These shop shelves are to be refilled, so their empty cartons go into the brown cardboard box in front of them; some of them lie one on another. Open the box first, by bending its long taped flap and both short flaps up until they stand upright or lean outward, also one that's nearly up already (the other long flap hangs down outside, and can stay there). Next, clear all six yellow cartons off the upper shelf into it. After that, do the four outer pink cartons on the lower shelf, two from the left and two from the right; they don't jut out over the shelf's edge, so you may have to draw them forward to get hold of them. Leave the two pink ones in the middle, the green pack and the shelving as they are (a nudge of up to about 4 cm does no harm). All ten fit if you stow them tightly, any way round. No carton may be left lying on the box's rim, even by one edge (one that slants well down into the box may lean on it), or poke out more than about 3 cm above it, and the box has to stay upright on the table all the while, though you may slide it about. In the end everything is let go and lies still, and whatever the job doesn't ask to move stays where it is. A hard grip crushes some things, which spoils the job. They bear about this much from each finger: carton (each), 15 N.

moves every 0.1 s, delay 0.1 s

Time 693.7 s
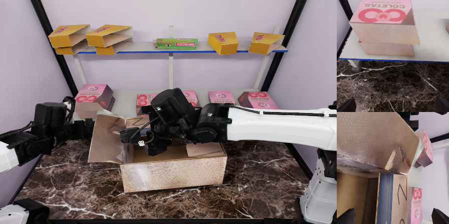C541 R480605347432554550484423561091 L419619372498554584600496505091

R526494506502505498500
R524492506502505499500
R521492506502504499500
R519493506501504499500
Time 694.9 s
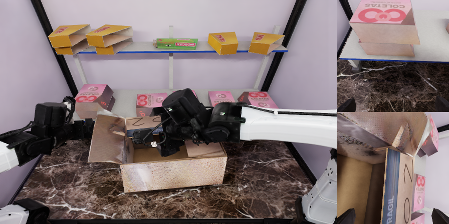C541 R490607348438558552482424562091 L419619372498554584600496505091

R508491504502502501500
R505493503
R503498502
R500502500
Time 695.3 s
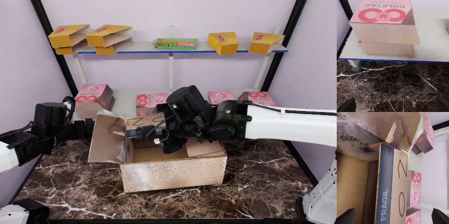C541 R492604349438556555484423561091 L419619372498554584600496505091

R499504499
R499503499
R499503499
R499503499
R499503499
R499502500
R499502500
R499502500
R499502500
R499511512 L493490497502506505500
R499520524 L487480494503512510500
R498519523 L487480494503511509500
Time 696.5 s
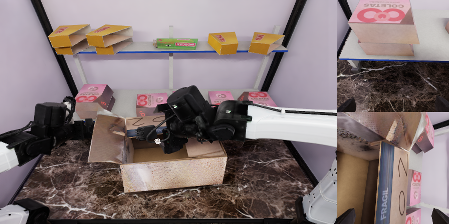C541 R493605349438556555484423561091 L419619372498555584600497504091

R494521527 L493471493505515511500
R490520526500497503500 L501465495505519513500
R489512520500496504500 L502468497504516511500
R490492518502498504500 L505457498507517512500
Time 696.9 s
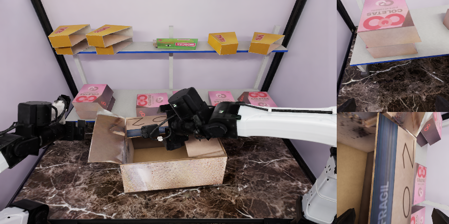C541 R495613359442559556483424562091 L414614370502553585599508492091

R489470511504498504500 L510454496508520513500
R487452511505499504500 L513448496508522515500
R488442514506500504500 L516442496510523515500
R491446519507501502500 L522444495510524515500
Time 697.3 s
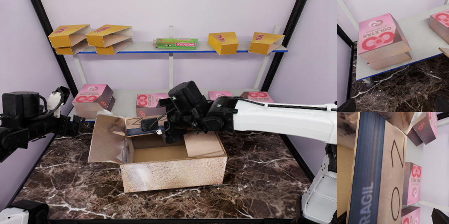C541 R493607363441556558484422560091 L417603369511549586595520476091

R495456523507502499500 L526451496508525516500
R497465531508504497500 L532461497507525516500
R497469536510505496500 L537465497507526516500
R496476543511506497500 L544471497508526515500
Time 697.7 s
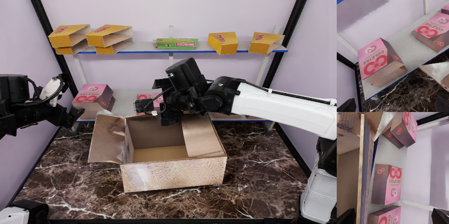C541 R490593370440551562485417554091 L424590368523545586584535459091

R496482548512507497500 L546473497509525514500
R496492550513507497500 L548478499509524513500
R495500549513507497500 L548481500509523512500
R495499537511505499500 L535483501508517509500
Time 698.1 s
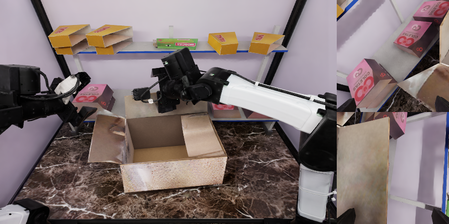C541 R490591382446548569484413548091 L439587367539546580566547441091

R493499534512505501500 L535484501510516508500
R493499533513504503500 L538484502511517507500
R493497530513504504500 L537482502511515505500
R508493528511504504500 L538483504512515504500
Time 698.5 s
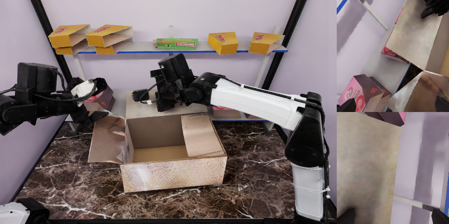C541 R489594391450544575482411541091 L450589366547549573549554432091

R523487524510504504500 L537483504512514504500
R534479521509503504500 L540483504513515503500
R543466518510502506500 L543487504513515504500
R544450514512501509500 L544488505513515503500
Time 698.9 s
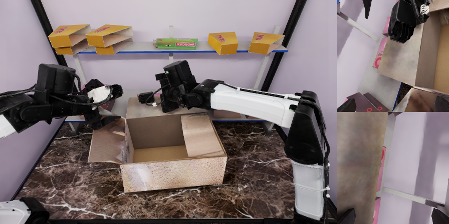C541 R495601398455543578480410538091 L461592365555550567534560427091

R540444510513499510500 L545488504513515503500
R537447508513498510500 L546490504513515502500
R535455508512498508500 L547490504514516502500
R535463508511498507500 L547490503514516501500
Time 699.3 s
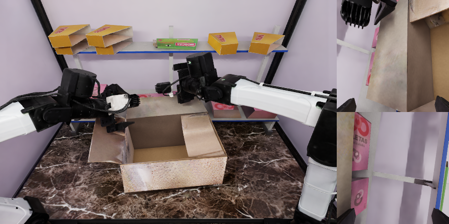C541 R511592403457535583485406532091 L474597364561552560517565426091

R536464508511498507500 L548491502514516501500
R536463507511497507500 L549492501514517500500
R537460506512497507500 L550492500514518499500
R536459505513497507500 L550494499513518499500
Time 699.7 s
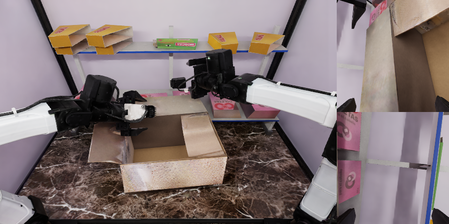C541 R524588407458530586487405527091 L486604363566553554502570429091

R536460504513497507500 L550495498513518498500
R535462504513496506500 L550496497513518498500
R536463504513496506500 L549499497514518498500
R536464504513497506500 L548500497514519497500
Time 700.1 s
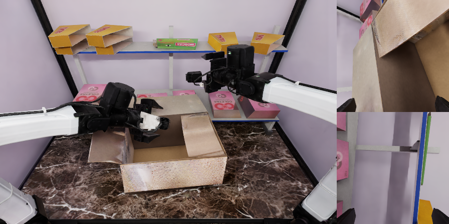C541 R538583410459523588490403521091 L498612362571553546487574434091

R536464503513497506500 L548501496513519497500
R521468499511496505500 L537491497511514495500
R522468499511496504495 L526481499509510494500
R524468499511496504495 L517473500508506493500
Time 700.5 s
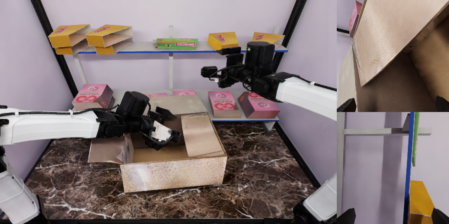C541 R550578413460517590492401515090 L508621360575554538474577442091

R530470500512496504500 L513472502506504493500
R526471500511497504500 L511474501505503493500
R518471497511496504500 L511476501504503494500
R511472496510495503500 L509480500504503495500
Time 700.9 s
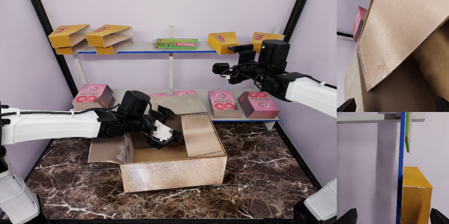C541 R561575415461512591494401511087 L509618360577551538475580445091

R512474496510496503500 L506486500503502496500
R514476496509497503500 L503495499
R511477495509497503500
R507477495508496502500 L499502499
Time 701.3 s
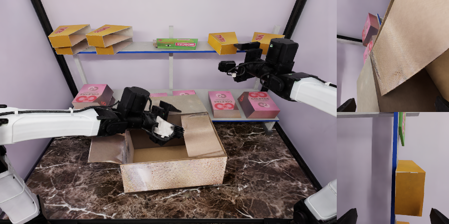C541 R566573416461509592495400507087 L512613360581546538477582448091

R506477495508496502500 L499503499
R506477495508497502500 L498503500
R506477495508497502500 L498503500
R505477495508497502500 L498503500
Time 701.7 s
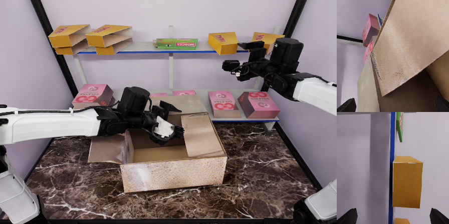C541 R568572416460507592496400506087 L512613360581546538478583448091

R503479494508497502500 L498503500
R500480494507497502500 L498503500
R498481494506497501500 L498503500
R498481494506498501500 L498503500
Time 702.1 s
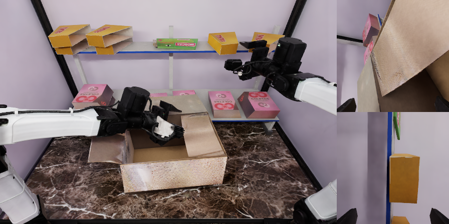C541 R570571417460505592496400504087 L512613360581546538478583448091

R498481494506498501500 L498503500
R498481494506498501500 L498502500
R498482494506498501500 L499503499
R499486496505498501500 L499502500
R499492498503499501500 L499502500
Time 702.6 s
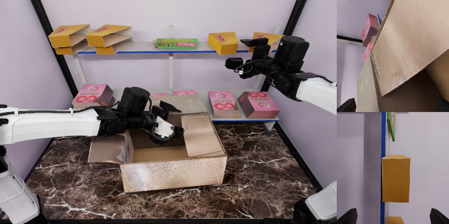C541 R570568415459502591497400500087 L512613360581546538477582448091

R500498500
R500502502
R501502501
R501503502
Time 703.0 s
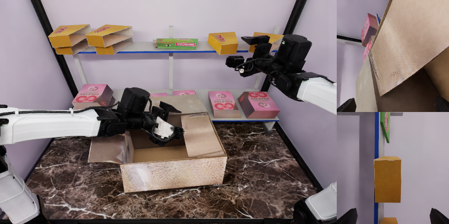C541 R569566415458499591497400498087 L512614360580546538477582448091

R501503502
R501503501
R500503501
R500503501
R500503501
R500503501
R500503501 L513505500
R500503501 L527510500500501500500
R500502501 L540515500
R500503501 L549518502500502499500
R499502501 L537492505502499497500
R499502501 L524466507504498495500
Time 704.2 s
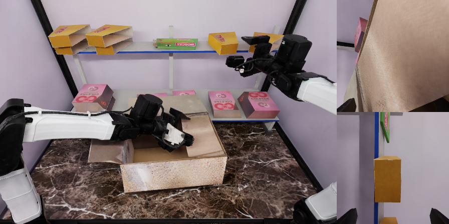C541 R569566415458499591497400498087 L521622358580549534473581448091

R500502501 L513444508505497494500
R499502501 L509439507505497494500
R499502501 L507442503505497496500
R500502501 L507443500505497497500
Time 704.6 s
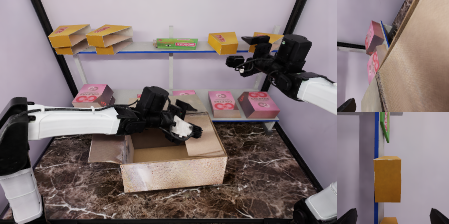C541 R569566415458499591497400498087 L526611361581544538477584451091

R500502501 L512438499507497496500
R500502501 L516435499508497495500
R500502501 L522444499509497495500
L527456500510496497500
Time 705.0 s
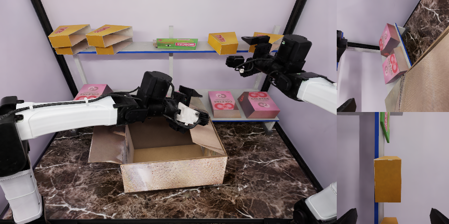C541 R569566415458499591498400498087 L530595361582537543482588456091

L536474503510496498500
L542487504510495500500
L545496505510495500500
L546499505511494499500
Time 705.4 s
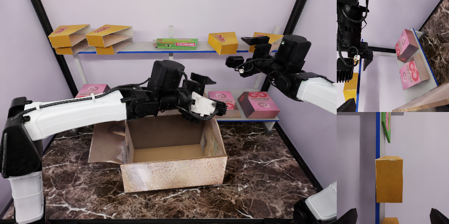C541 R569567415458500591497400499087 L540584361583529548488593465091

L519495510509493499500
L492489517508492499500
L469481522506491499500
L468479520505492499500
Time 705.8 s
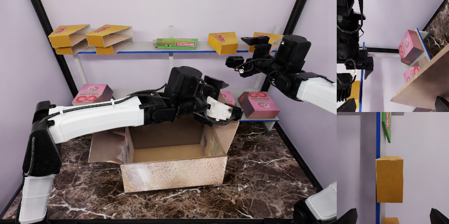C541 R569567415458500591497400499087 L548587361581527553488595470091

L460470522506492497500
L457464522507492496500
L452468521507492497500
L462471519506493497500
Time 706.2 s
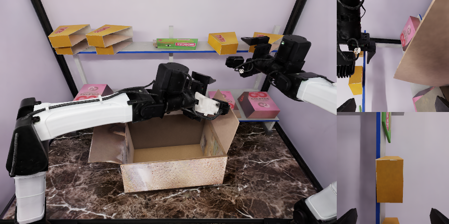C541 R569567415458500591497400499087 L538584367577526559489595472091

L462473519506493497500
L461475518506493498500
L455479520506492499500
L462478517506493499500
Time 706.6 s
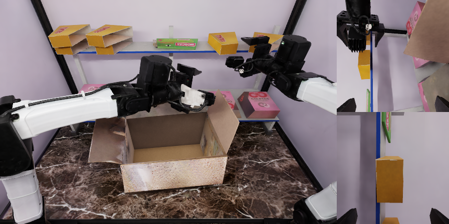C541 R569567415458500591497400499087 L527580372573524564491596475091

L461475517506493498500
L461475516506493498500
L455479518506492499500
L462480516506493499500
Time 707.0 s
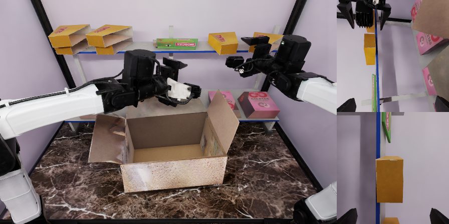C541 R569567415458500591497400499087 L516576377569521569493597477091

L462479515506493498500
L461479515506493498500
L456481517506492499500
L462482515506494499500
